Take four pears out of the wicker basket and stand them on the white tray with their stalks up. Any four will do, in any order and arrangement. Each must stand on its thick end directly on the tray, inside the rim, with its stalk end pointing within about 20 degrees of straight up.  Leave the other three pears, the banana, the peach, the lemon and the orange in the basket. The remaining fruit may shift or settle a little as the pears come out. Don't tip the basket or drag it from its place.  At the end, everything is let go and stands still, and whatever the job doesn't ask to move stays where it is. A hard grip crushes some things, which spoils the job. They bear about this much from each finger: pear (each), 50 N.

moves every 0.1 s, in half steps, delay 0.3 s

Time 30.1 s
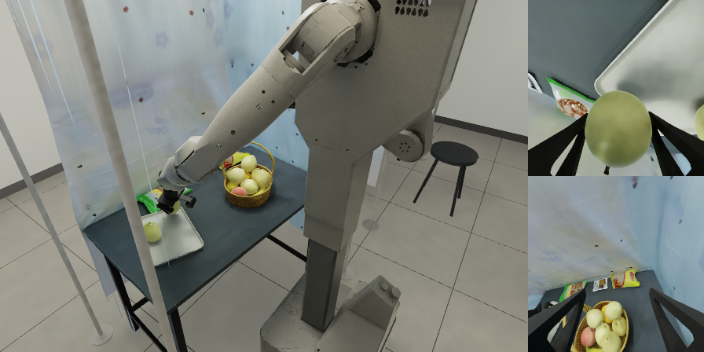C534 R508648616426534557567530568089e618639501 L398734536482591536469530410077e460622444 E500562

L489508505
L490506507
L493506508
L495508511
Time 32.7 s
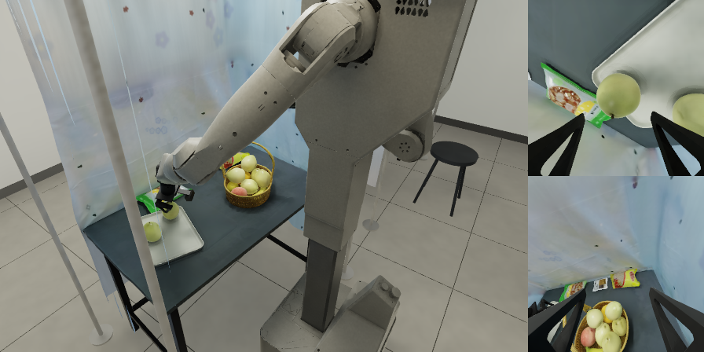C534 R508648616426534557567530568089e618639501 L397726534483595526487524404089e459621441 E500562

L528482542497492492500
L524482547498492494500
L526480553495490494500
L531474564494488492500
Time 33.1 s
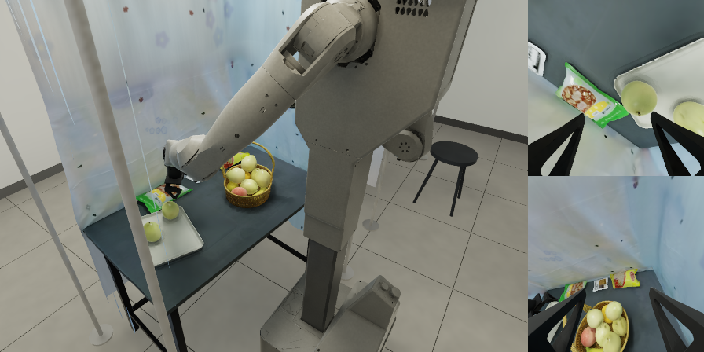C534 R508648615426534557567530568089e618639501 L405718546487597520501520402089e460622447 E500562

L526482553500494493500
L529486550498494494500
L533486552495488494500
L534484560494486492500
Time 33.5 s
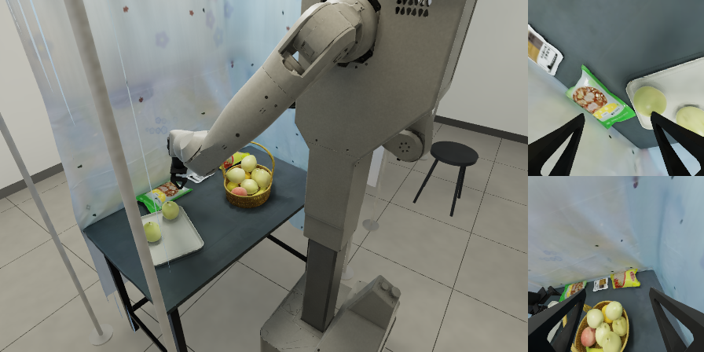C534 R508648615426534557566530568089e618639501 L408713556489598517509518402089e461623455 E500562

L527488547498494494500
L530486552498494494500
L535486551495490494500
L538484559494488492500
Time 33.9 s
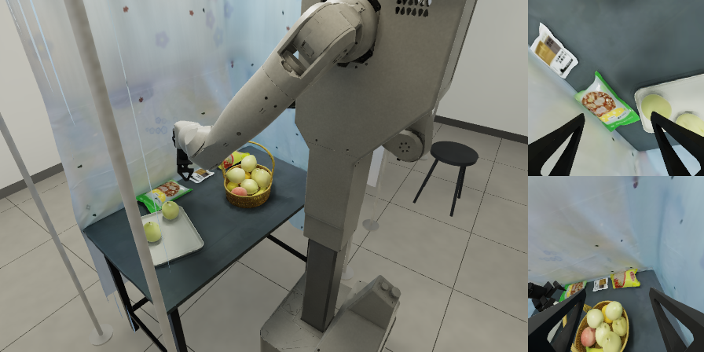C534 R508648615426534557567530568089e618639501 L413710566492599513517514402089e462624465 E500562

L531490546498494494500
L536490550499494496500
L544490550495488494500
L546490553494486492500
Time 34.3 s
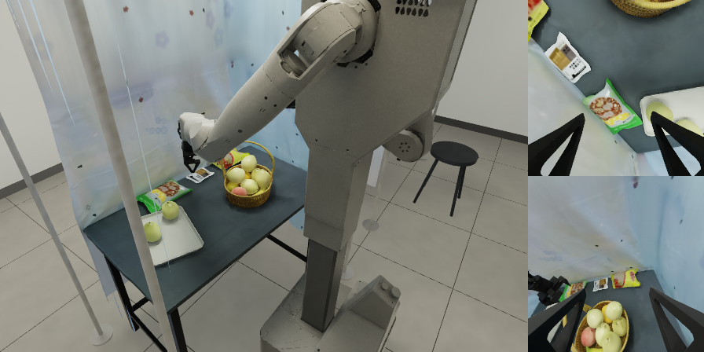C534 R508648615426534557567530568089e618639501 L418706575494599510524511404089e464623474 E500562

L535492541498494494500
L542492544499494496500
L549494546496488495500
L556492553494486492500
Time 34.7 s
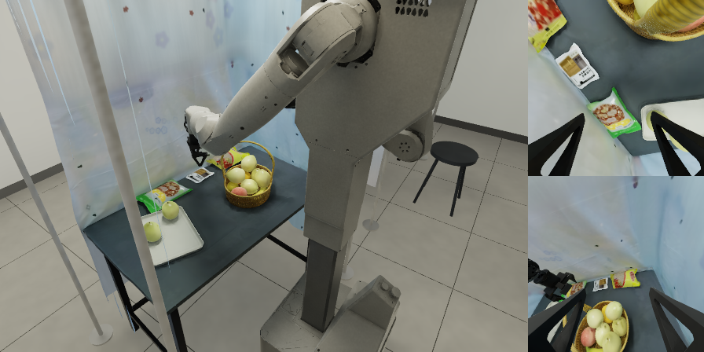C534 R508648615426534557567530568089e618639501 L424704584496600507532508406089e467623484 E500562

L543494538498494494500
L549494541499492496500
L553502536496486495500
L562502541495484494500
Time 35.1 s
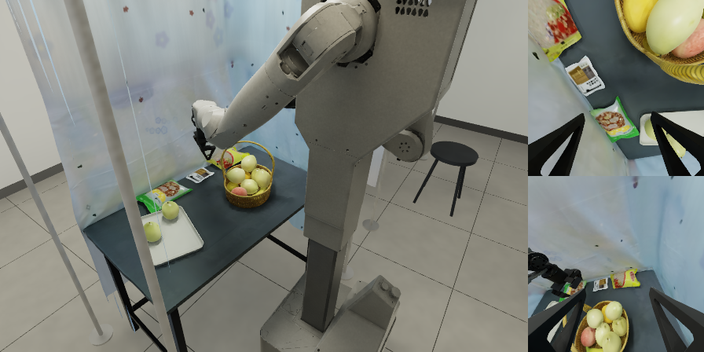C534 R508648615426534557567530568089e618639501 L432702593498600505539505408089e471622492 E500562

L550502531498494494500
L556502529498492494500
L562508527496486495500
L573512526495482496500
